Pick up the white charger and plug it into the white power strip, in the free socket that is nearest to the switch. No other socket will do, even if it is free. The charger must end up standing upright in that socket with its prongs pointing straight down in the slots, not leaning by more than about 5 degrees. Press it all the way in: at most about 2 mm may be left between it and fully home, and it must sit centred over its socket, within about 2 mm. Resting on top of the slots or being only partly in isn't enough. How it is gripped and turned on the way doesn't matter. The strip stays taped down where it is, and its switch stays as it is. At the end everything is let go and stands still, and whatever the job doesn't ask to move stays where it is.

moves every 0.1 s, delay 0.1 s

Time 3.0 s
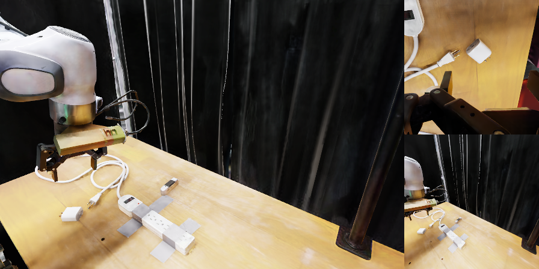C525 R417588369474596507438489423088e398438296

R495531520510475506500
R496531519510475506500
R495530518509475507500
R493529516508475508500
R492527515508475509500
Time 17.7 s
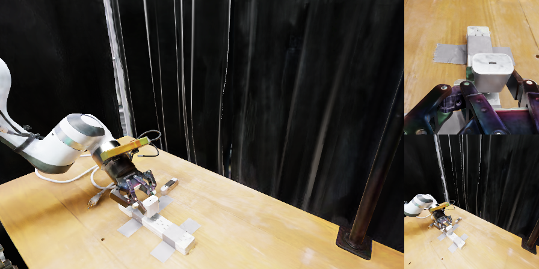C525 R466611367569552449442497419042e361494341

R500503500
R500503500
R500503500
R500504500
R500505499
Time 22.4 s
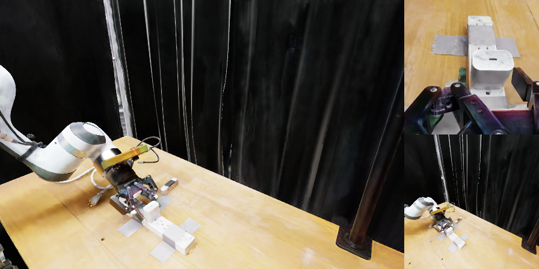C525 R466618367569551449442498419066e362499342

R501497499
R501496498
R500496498
R500496498
R499496498
R499496498
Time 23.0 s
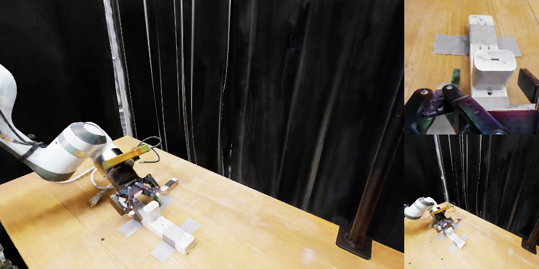C525 R467618367569551449441499419070e362499342

R498497498
R498497499
R492492505
R486487510
R479476516499500500511
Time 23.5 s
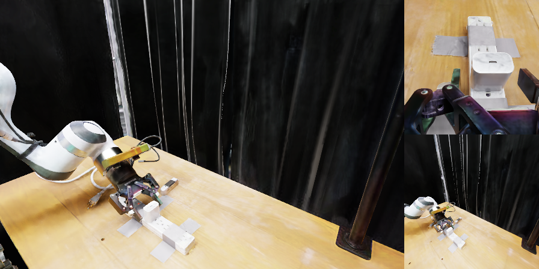C525 R465616368569552450442499419070e361496341

R474465518498500500511
R474456517498501500515
R475450516498501500507
R483462508498501500505
R490476502
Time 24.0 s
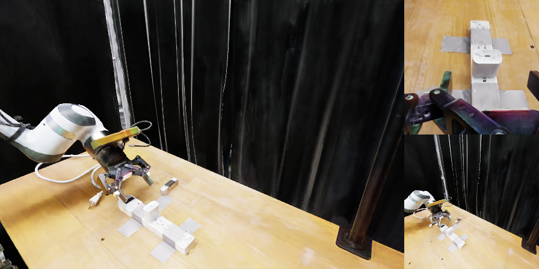C525 R457603375569553451442499418088e357490338

R497489497
R501496495497501498500
R502497496497501498500
R502497498497501498500e503501501
R502497500
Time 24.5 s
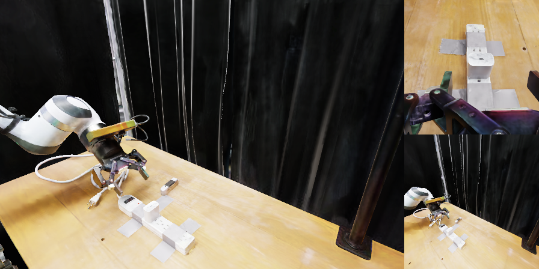C525 R455601374568553449441498419088e357486337

R502498502
R501500504
R501501504
R501502503
R501503501
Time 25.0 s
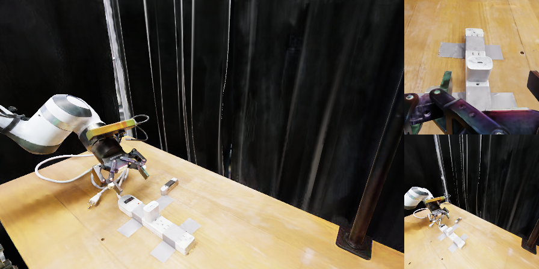C525 R456600374569551448442497419088e357486337

R501502500
hold
hold
hold
hold
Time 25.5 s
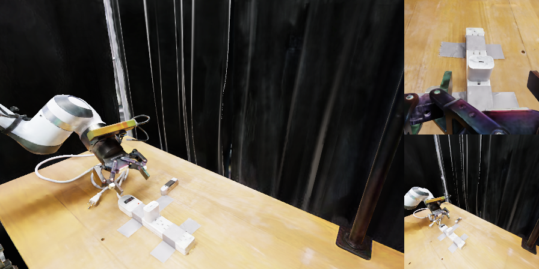C525 R456600374568551448441497419088e358486337

hold
hold
hold
hold
hold
